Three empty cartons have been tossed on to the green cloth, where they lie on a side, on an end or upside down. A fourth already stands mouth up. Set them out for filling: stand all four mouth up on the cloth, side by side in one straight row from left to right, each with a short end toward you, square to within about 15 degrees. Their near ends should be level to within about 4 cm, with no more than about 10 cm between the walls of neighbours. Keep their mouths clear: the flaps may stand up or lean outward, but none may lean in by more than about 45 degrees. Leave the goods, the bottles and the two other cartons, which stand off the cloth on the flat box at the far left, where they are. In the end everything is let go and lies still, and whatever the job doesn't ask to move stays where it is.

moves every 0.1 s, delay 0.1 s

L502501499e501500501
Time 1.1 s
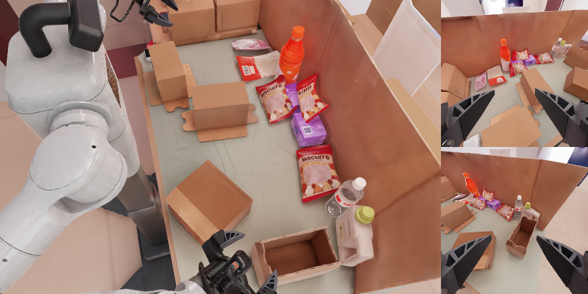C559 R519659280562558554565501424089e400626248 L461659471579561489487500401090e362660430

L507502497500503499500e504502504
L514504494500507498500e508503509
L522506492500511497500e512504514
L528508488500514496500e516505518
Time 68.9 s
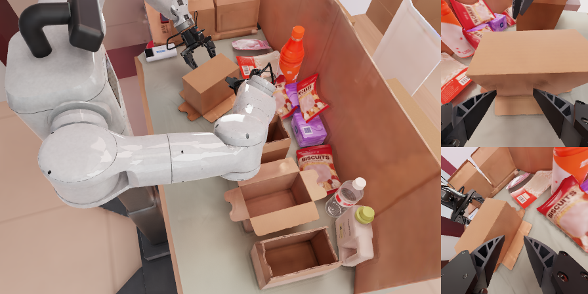C559 R517712440487567573584547473038e508629326 L485724478547573451426502433083e419613477

R499504501 L498496499
R497503500500502501500 L498496499500500498500
R499503500 L499496500
R499503500500502502500 L499497500500500498500
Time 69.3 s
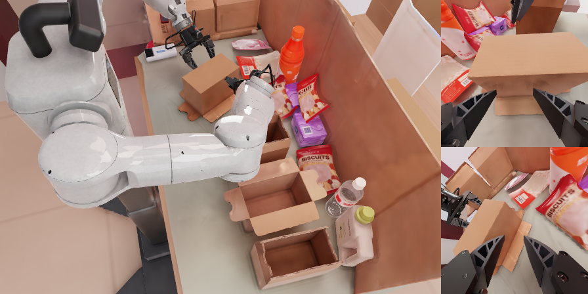C559 R516712440488566574583548471038e508630326 L485723478548572451426504433083e416613477

R500503500 L499497499
R500502500 L498498499
R500502500500502501500 L499498499500499499500
R499502500 L498498499
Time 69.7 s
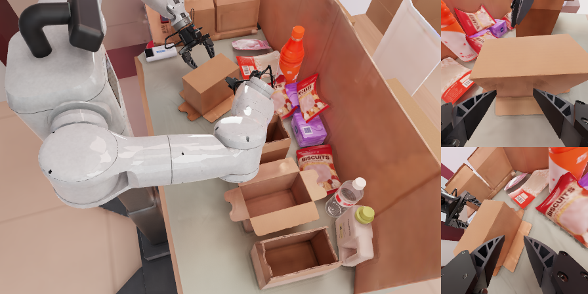C559 R516713440489566574582549469038e508631326 L485722478549572451426505433083e414612477

R498503500 L498497499500500499500
R500502501500502501500 L499497500
R500502501 L499498499500500498500
L498498499
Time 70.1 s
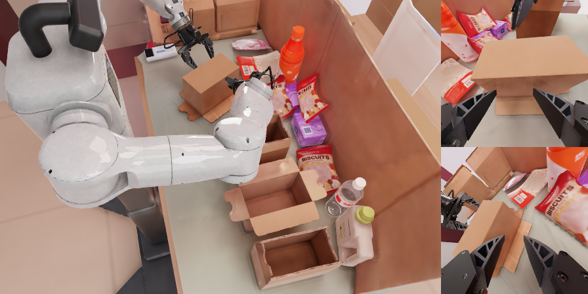C559 R516713440489566574581549468038e508631325 L484721478551571451426507433083e412612478

R499501501500502501500 L498498499
R500502501 L499498499
R499502500 L499498499500500499500
L498499499
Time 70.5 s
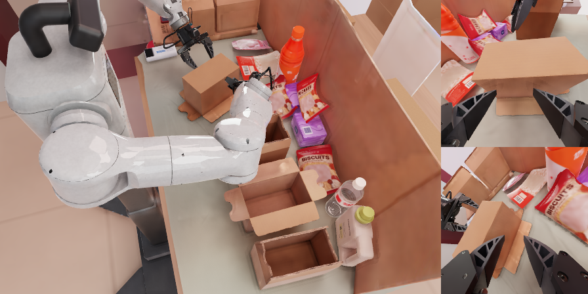C559 R516714441490566575580550467038e507632325 L484720478551571451426507433083e411612478

hold
hold
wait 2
R498504505500501500500
R497508509 L501500500
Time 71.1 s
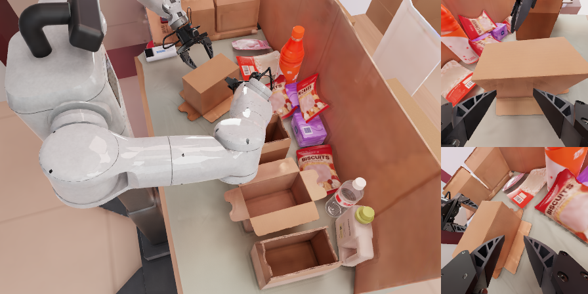C559 R516715442491566575580550466038e507633327 L484720478552570451426508433083e410612478

R494509511
R497506508501500500500
R497507508 L501500501
R497509509 L501500501501499500500
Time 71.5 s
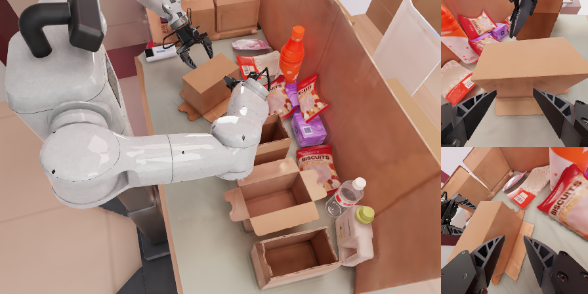C559 R515717445491565575579551466038e505635330 L484720478552570451426508433083e410612478

R494510511
R496507508 L500499500
R496507508501500499500 L500500501
R496508509
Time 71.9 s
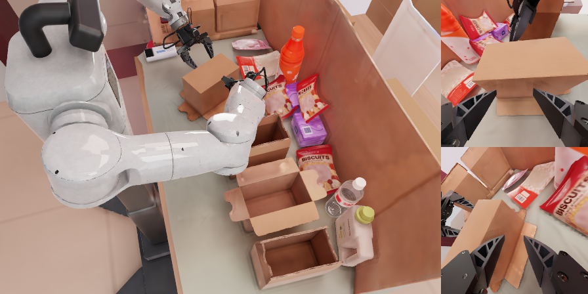C559 R513721449491565576580550466038e502638334 L484720478552570452427508432083e410612478

R494509510 L501500500500499501500
R496506508
R495503507 L504499496
R494502507 L506500493
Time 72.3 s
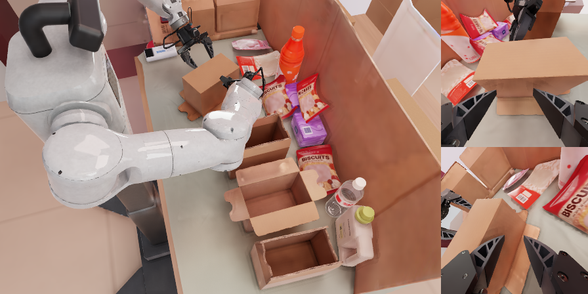C559 R512723452491564576580550466038e500639337 L484720478552571452427507432083e410612478

R493501508 L508499492
R494500507 L508499493
R494499506 L508499494
R494499505 L507499494
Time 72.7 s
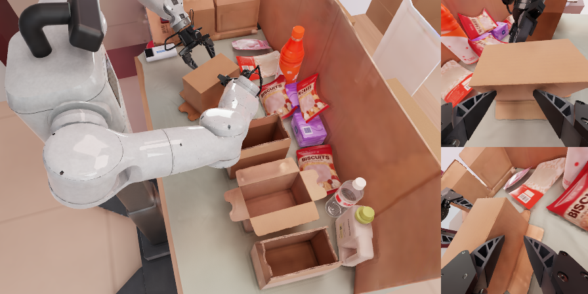C559 R511723454492565576580549466038e499640339 L486720476552571453428507431083e410611478

R493499504 L505498495
R492499504 L505497495
R492498504 L505497495
R492498504 L505497495
R492498504 L505497495
R492498504 L505497495
R492496504 L505494495
R492493504 L505492495
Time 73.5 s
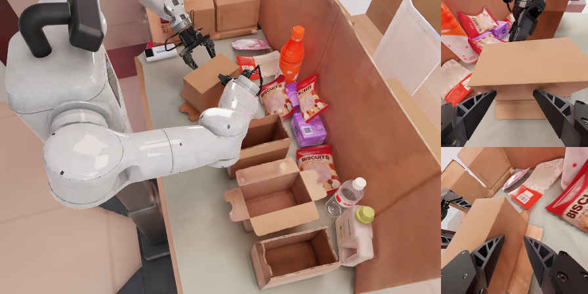C559 R511723454493565575580549465038e499640339 L486721476551572454428507431083e410611478

R492488504 L505486495
R492482505 L505482496
R493480505 L505480496
R493483505 L506483496
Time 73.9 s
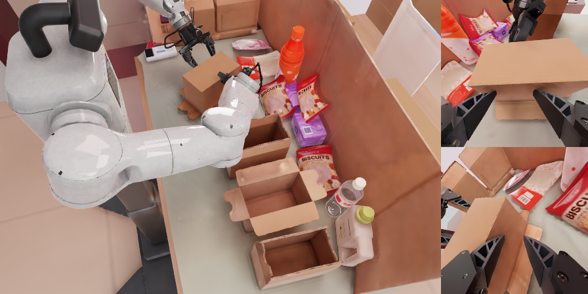C559 R511719454493566575580549465038e501638338 L486716475551572453428507431083e406611477

R493490504 L506489495
R492494504 L505494495
R492496504 L504496495
R492495505 L504496496
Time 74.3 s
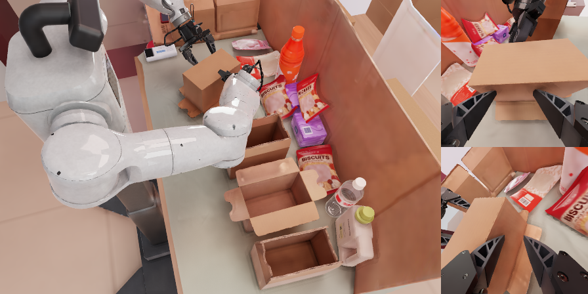C559 R511718454493566575580549465038e502636337 L486714475551572453428507431083e402612477

R492495505 L504496496
R492495505 L504496496
R492495505 L504496496
R492495505 L504496496
R492495505 L504497496
R492495505 L504497496
R492495505 L504496496
R492495505 L504496496
R492495505 L504496496
R492495505 L504496496
R492495505 L504496496
R492490503502497502500 L504491493498500495500
R493484501502495502500 L504486490496499491500
R495481500501495502500 L505482488495498489500
R495482501501496501500 L505483489496498490500
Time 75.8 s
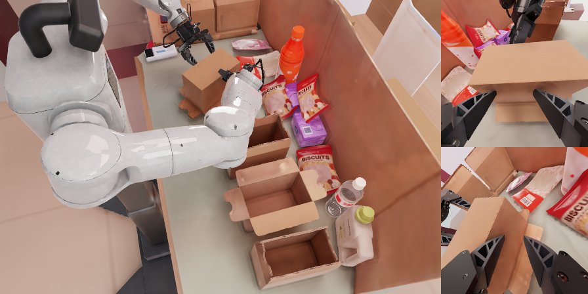C559 R511715452489566575581550468038e503635336 L486712473558566452430510430083e397615476

R495482501501496501500 L505482489497498490500
R494482500501495502500 L505481489498498489500
R495481501502495502500 L506480489498498488500
R494481501502495502500 L506481489499498489500
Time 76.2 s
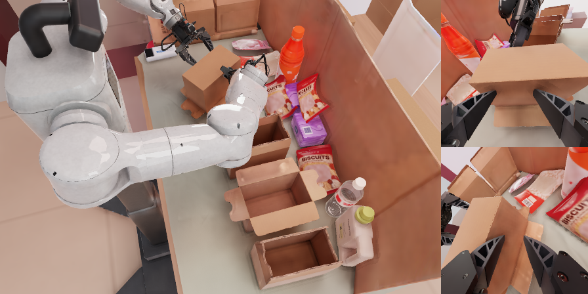C559 R512709451486566574582550471038e504631334 L486707471567557453434517427083e386621472

R494482500501494502500 L505481489501498489500
R494482500501494502500 L505481489502498488500
R494482501502495502500 L505480489502498488500
R494484501502495502500 L505481489502498490500
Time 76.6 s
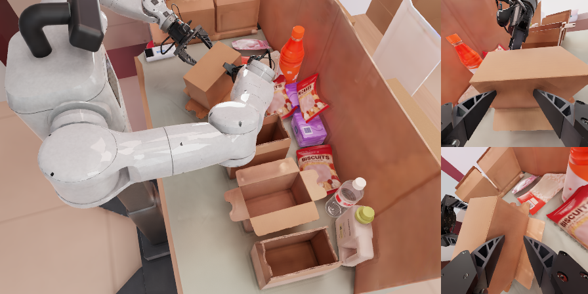C559 R514704449482565573583551476037e506628333 L487701468576549457439528426083e376626467

R493484501501495503500 L505482489503499490500
R493483500501495503500 L505482489505499489500
R494483500502495502500 L505481489506499488500
R493487502502495502500 L505484491504499491500
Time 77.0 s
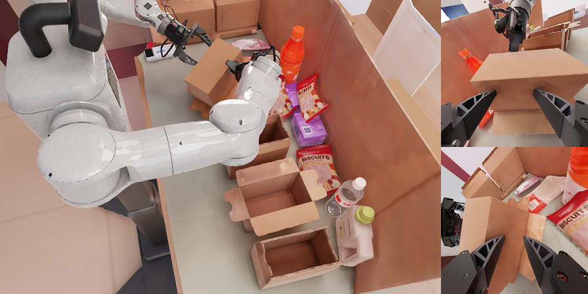C559 R515699447477565573583552480037e507624332 L487696465583541462446542427083e369630461

R492487501501495502500 L504485490505499491500
R492486500501495502500 L505483489508499489500
R492486500501495503500 L504482488508500489500
R492487499501495503500 L504482487509500488500
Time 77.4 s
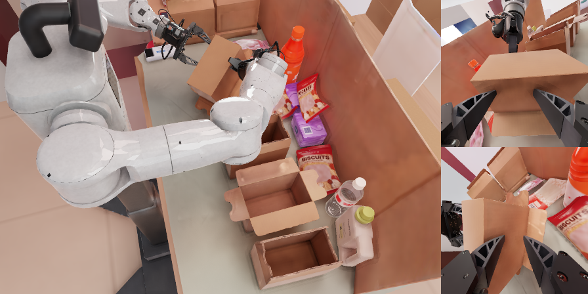C559 R516695446473564572583553483037e507622332 L488693462587536468452554431083e364632457

R492487498501495502500 L504482486511500487500
R491490499501496502500 L504485488507501490500
R491491499501496503500 L504486488508502490500
R490490497501495503500 L503487487513502487500
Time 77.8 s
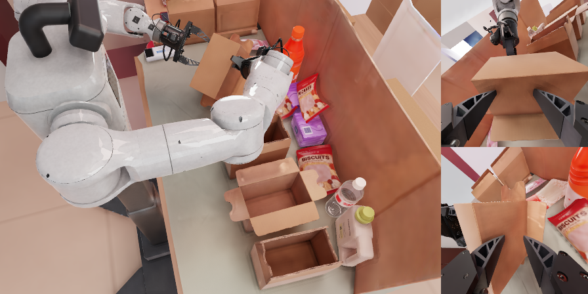C559 R516692444470564571583554486037e508621331 L488689460592529472460570440083e360636451

R490491496501495503500 L503486484514502486500
R489492496501496502500 L502487484513503486500
R488494495501496502500 L501489484513505486500
R486495495501496502500 L501492486514505487500
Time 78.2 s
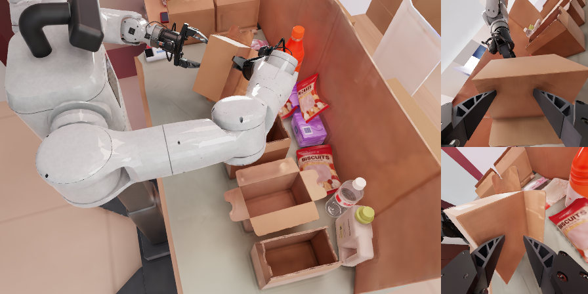C559 R517690441467563570583555489037e508619329 L487686455595517473472587459083e358642444

R484496495501497503500 L500494488514505488500
R484497495501497503500 L499495488514506488500
R483498496501497502500 L499497489514507488500
R483499496501498502500 L499498491514507488500e506509501
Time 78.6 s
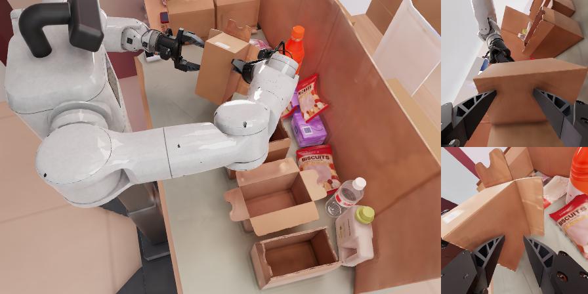C559 R516690438466563570583555490037e509619326 L486686450594509468484597481083e358649439

R482500496 L499499492514508489500e507502509
R482501495501498502500 L498500490514509490500
R482502496502499501500 L498501491514509491500
R481503496 L498501493514509491500e509494518
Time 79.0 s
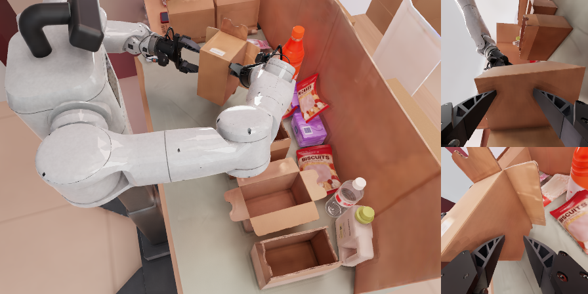C559 R514692435468563571583555489037e510618322 L484687448591505458496600503083e361650441

R480503496501500502500 L498502494515510491500e510488525
R479505497 L497504493515511492500
R479505497501500502500 L497504495515510491500
R480504498502500501500 L498503496514510491500
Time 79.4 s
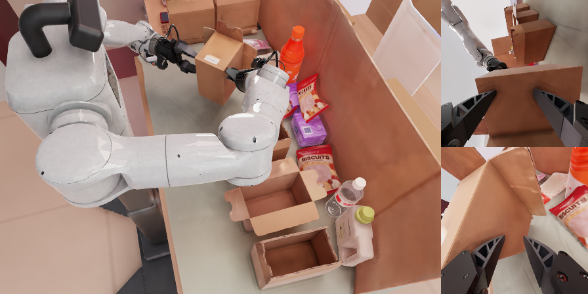C559 R511694433471563572583554487037e511619318 L481691446584505446511596526083e365648448

R482502499 L500500497508506495500
R482502500501499502500 L500500498508506495500
R482503501501500501500 L499501497511507494500
R482503500 L499501498510507495500
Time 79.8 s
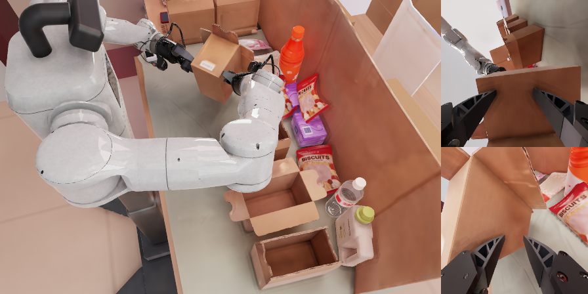C559 R509696432474563573584553485037e511620315 L480692446580507441518591536083e367648451

R482502500502500502500 L500500498508506495500
R482502501502500501500 L500501498508506494500
R482502501501500501500 L500500498508506494500
R483501502 L500499498507505495500
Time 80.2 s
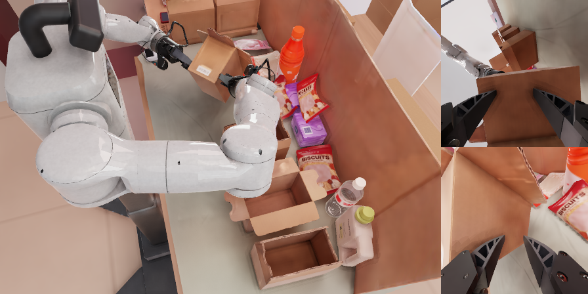C559 R508698431477562575584551483037e511621313 L478694446576510436527585545083e370647454

R483501502501499502500 L501499498506504496500
R483501502502499502500 L500499498506504496500
R483500502502499502500 L500498499505505496500
R484500502501499501500 L501498499505504496500
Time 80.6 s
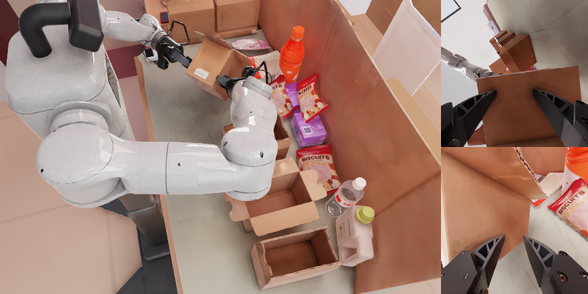C559 R506699431479562576584551482037e511622312 L477696446573513433533580551083e371646456

R485500502 L502498498505503496500
R484500502501499502500 L501498498504503497500
R485499503 L501497498503503497500e505495506
R485499503 L502497498503503497500e505495507
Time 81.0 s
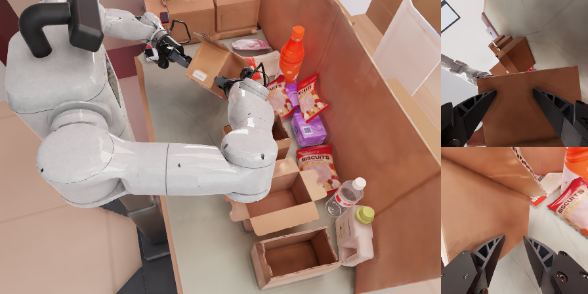C559 R506700431481562576584551480037e511622312 L477697446571515431536576554083e372645457

R485499503501499501500 L501498498503503497500
R485499503 L501498498503503497500
R484499502 L501497498503503497500
R485499503502499502500 L501497498503503496500
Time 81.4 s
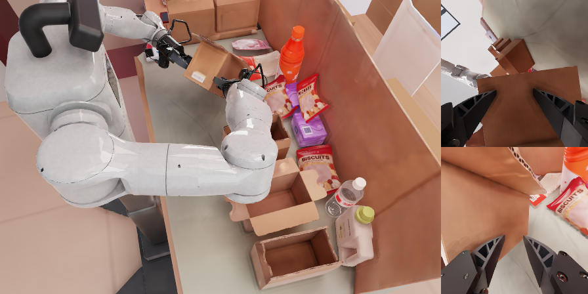C559 R505700431482562577584550479037e511623312 L476698447569517430539573556083e374644459

R485499503 L501498498503503496500
R485500502501499501500 L501498498503503497500
R485499503 L502497499504503497500
R485499502 L502497498503503497500
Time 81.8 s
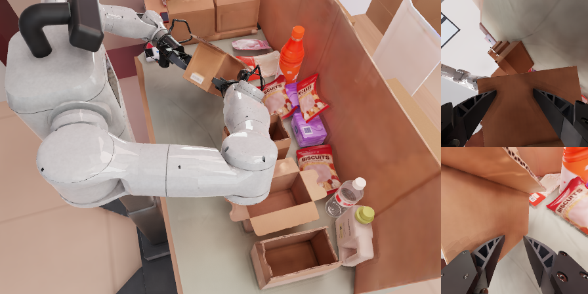C559 R504701431484561577584549478037e511623311 L476698447568518429542569558083e374644459

R486499503 L502496498501502497500e504495505
R486498503 L502496498e503496504
R486498503 L502496497
R487498503 L502496497
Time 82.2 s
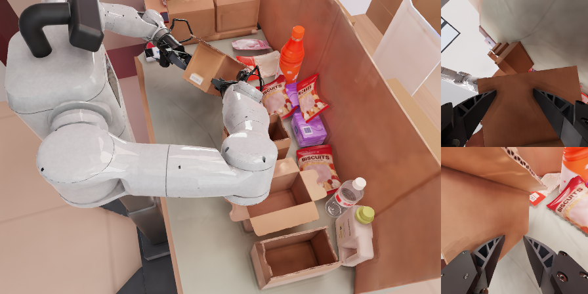C559 R504701431484561577584549478037e511623311 L476699447567518428544568559083e375643461

R487498503 L502496497
R487497503 L502495497
R487497503 L503495497
R487497503 L503495497
R487497503 L503495497
R487497503 L503495497
R487497503 L503495497
R487497503 L503495497
R487497503 L503495497
R485500503502500500500 L500499499506505496500
R482503503503502499500 L498503502512508492500
R480507502503503499500 L498504504514510491500
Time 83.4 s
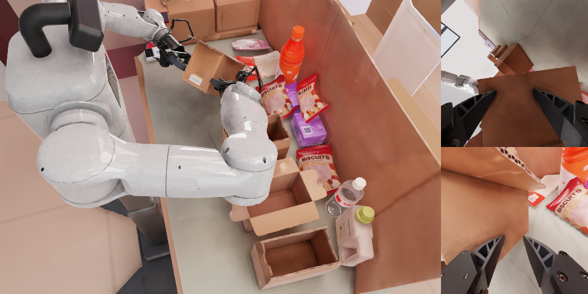C559 R503702431488560579584548476037e511624311 L475700448564522427550561562083e376643461

R481508502502503499500 L499505503514509491500
R481508502502504498500 L501505504514509491500
R481508503503504497500 L500506504514510491500e511493509
R481509503503504497500 L501507504514510491500e512492510
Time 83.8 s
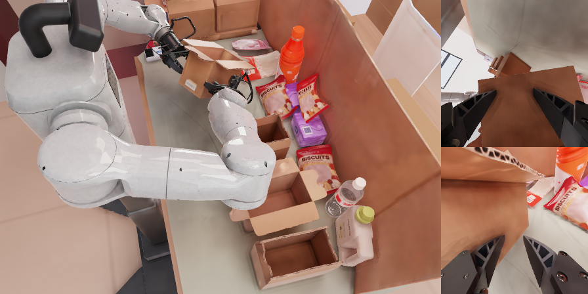C559 R500706431500558582584544469037e510629311 L473705451557532424565538565083e380642464

R482510503503504497500 L501508504514510491500
R483510503504505497500 L502509503513510491500
R483511503504505497500 L503509503512509491500
R485507503502502498500 L503505501508506494500
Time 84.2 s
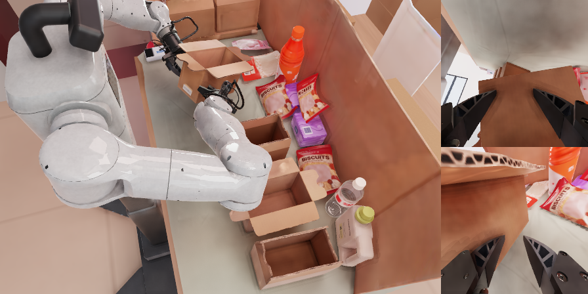C559 R497711431511554583584540463037e509634312 L473710453551541424576519562083e384641466

R487507503503502498500 L504505500507506494500e508497505
R488508503504504497500 L506508501509507493500e510498505
R486509503503503497500 L504508500508507494500
R488508503503503497500 L506508500507507494500
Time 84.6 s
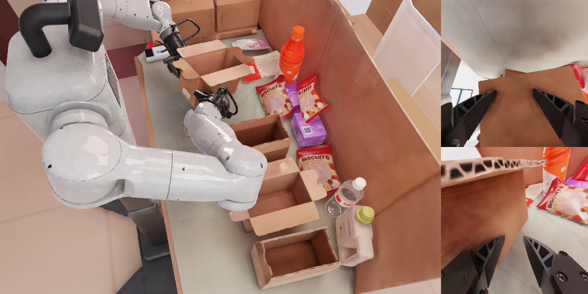C559 R496715431520551584583537458037e507639314 L474714455548546425582506557083e387642467

R490510502504504496500 L508509500507507494500
R490512501504505496500 L509510499508507494500
R491508502503502497500 L507505498505505495500e507501502
R492508502503502497500 L508505497503504496500e509502502
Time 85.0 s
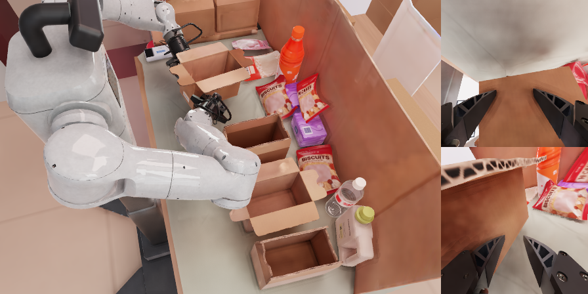C559 R496720430529546584581534453037e504645317 L475719455545551427586497550083e390644467

R493508502504503496500 L510507498505505496500
R492512501504504496500 L510510497506507496500
R494510501504504496500 L511508497505506495500
R494511501503503496500 L511508496504505496500
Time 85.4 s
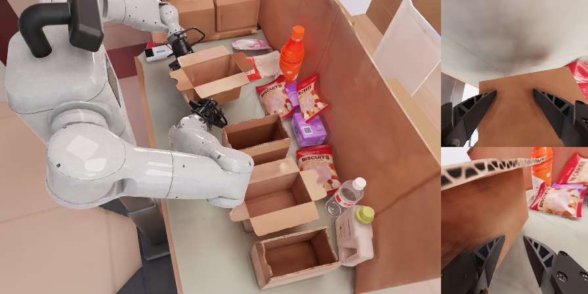C559 R496724429538540583579532448037e501650320 L477724456541556428590490543083e393647467

R495511501503503496500 L512509495504505497500
R496512500504504495500 L512510494504506497500
R496510500504504495500 L512508494503506497500
R496510500503503496500 L512508494503505497500e514504501
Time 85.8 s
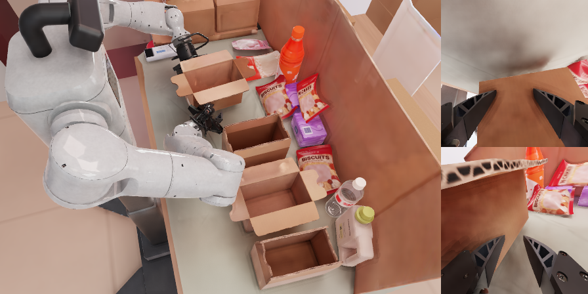C559 R497730427547534581577528443037e497656322 L480729455537560429592485535083e398650466

R497510501503503496500 L513509494503505498500e515502502
R496510501504503495500 L512509494504506498500
R496510501504503495500e482521499 L512507494503506498500
R496510502502501498500e484519495 L509508494501503498500
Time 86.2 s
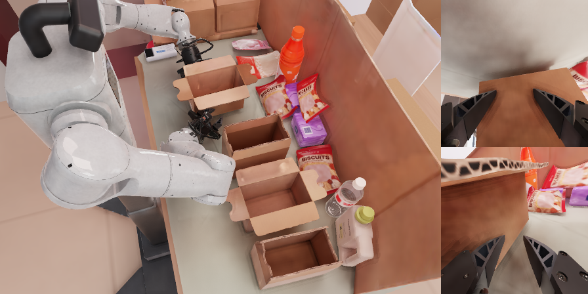C559 R497734426554527580576525440037e492661323 L482733455533564430594483529083e402651466

R496510503 L507509494
R496507504 L506508495e508501501
R495505504 L505506495e508498502
R494500506 L504501497
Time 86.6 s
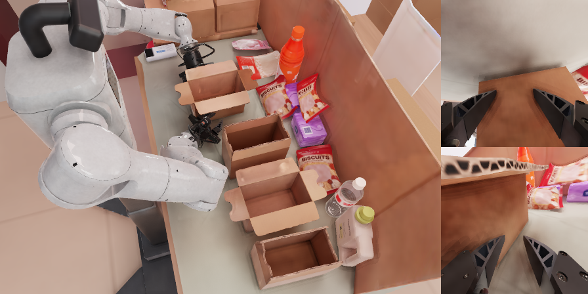C559 R498738425555528579575526439037e488665322 L483737455533564430594483529083e405653465

R494499505e495505498 L504498496
R493498499e497505492 L504497495
R491497493 L504497495
R491497489 L504497496
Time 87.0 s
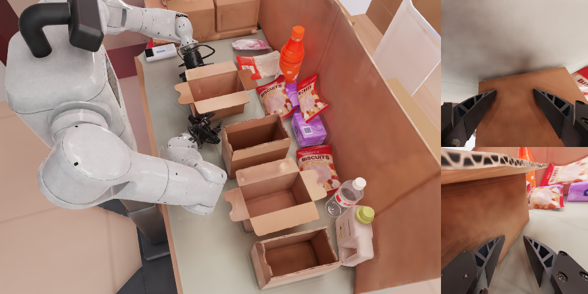C559 R496738424554527580576526440038e488666320 L483737454533563430594482528083e405652466

R494498488 L503498497
R494498489499498500500
R491498491499496500500e501502484
R488498491499495500500e501502482 Le503494504
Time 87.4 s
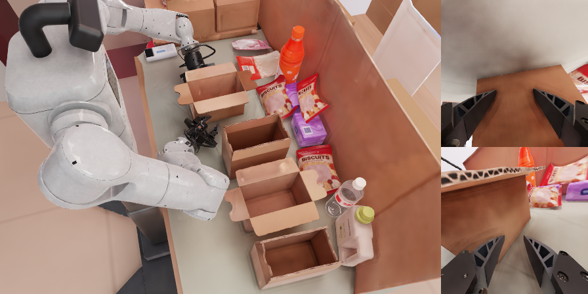C559 R492737421551527582578526443038e489666316 L484737453533563429594482528083e406652466

R492500492 Le503494504
R492498494499497501500 L498500503
R489499492498495501500
R489498490498494500500
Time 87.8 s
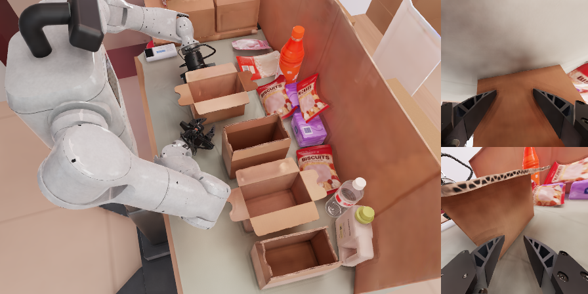C559 R488737417545530584581526447038e490666311 L484736453533563429594482528083e406651467

R492498493499496500500
R493498493499496500500
R491498492499495500500e504497487
R491499490498494500500e504496486
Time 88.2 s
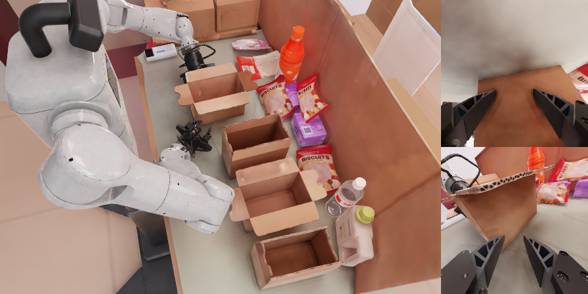C559 R484736414540532586584525452038e492664308 L484737454533563429594482528083e406651467

R493499491499495501500
R495498493499496500500
R495499492498496500500
R495498493499496500500
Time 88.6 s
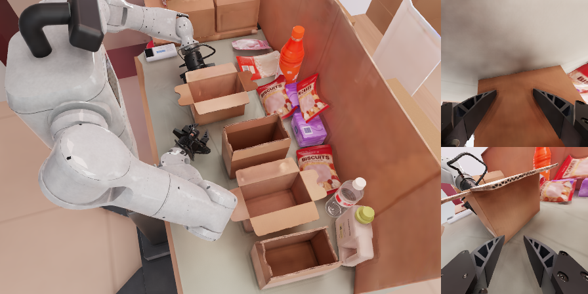C559 R481736411535533588586525456038e493663304 L484737454533563429594482528083e406651467

R496499493499496500500
R496499494499496500500 Le503496503
R497499495499497500500 Le503495503
R498499496499498500500
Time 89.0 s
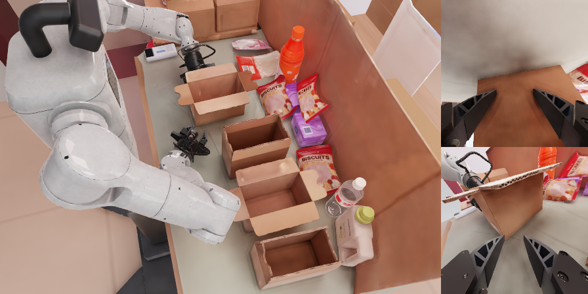C559 R479736409530534589588525460038e495661302 L484737454533563429594482528083e406650467

R498499496499497500500
R499499496499497500500
R500500495499498500500
R499500496499498500500
